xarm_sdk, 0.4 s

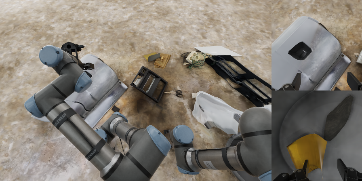R -134 -739 61, 3 28 -96, -100 10 0, 58. L 370 316 438, 48 0 -87, 1 -100 1, 88. Camera -118 36 1047, 47 -3 -88, -6 -100 0
right.set_servo_cartesian([-134.4, -739.2, 60.6, -180.0, 16.3, -95.6])
right.set_gripper_position(568)
left.set_servo_cartesian([369.6, 316.4, 437.6, 179.6, -29.0, 0.9])
left.set_gripper_position(849)

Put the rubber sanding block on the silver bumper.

right.set_servo_cartesian([-135.0, -746.7, 86.8, -180.0, 16.3, -95.6])
right.set_gripper_position(624)
left.set_gripper_position(850)
